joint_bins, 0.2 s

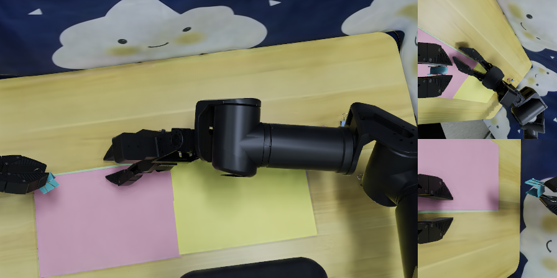R joints -53 -19 80 -101 -41 44 19, 343 208 27, -2 71 -70, 100 3 0, 34. L joints 34 76 34 -110 50 43 -78, 319 314 177, -4 -80 -60, -80 -33 50, 18. Camera 156 25 1018, 22 -3 -98, -13 -99 0

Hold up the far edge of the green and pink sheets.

129 128 127 126 128 129 125 0 125 144 111 137 130 104 123 7
